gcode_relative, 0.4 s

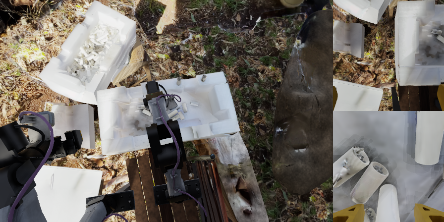R 376 -120 38, -1 0 -100, -93 -37 1, 44. L 275 194 385, 47 0 -88, 0 -100 0, 93. Camera 167 -130 973, 23 -3 -97, -16 -99 0

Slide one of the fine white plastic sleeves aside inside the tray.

T1 G91 G1 X0.7 Y-0.6 Z-0.4 A-0.2 B-0.1 C0.0 S44.9
